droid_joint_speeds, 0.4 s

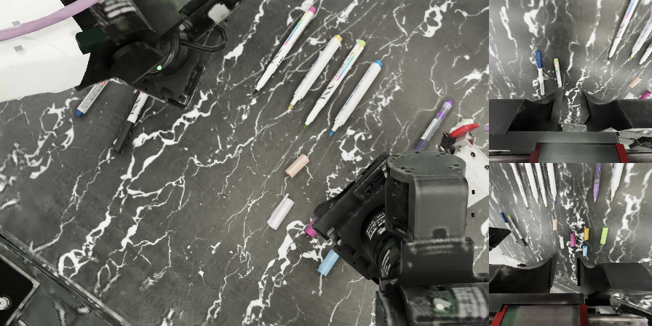R joints 38 98 66 -29 -4 45, 293 -39 85, 36 35 -87, -4 -92 -39, 38. L joints -20 97 66 -43 -12 -28, 314 209 70, 32 10 -94, 18 -98 -5, 32. Camera 178 -4 760, 15 12 -98, 58 -82 -2

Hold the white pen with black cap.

[-0.10, 0.03, -0.05, 0.22, -0.21, 0.03, 0.58, 0.17, -0.15, -0.31, 0.18, 0.02, 0.10, 0.65]
